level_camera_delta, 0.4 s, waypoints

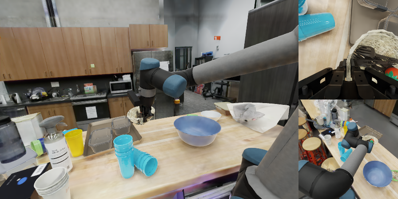R -43 250 575, -16 93 33, -42 -37 83, 7. Camera 435, -2 25 97, 100 7 0

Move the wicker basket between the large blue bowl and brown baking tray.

R587597520500500500493
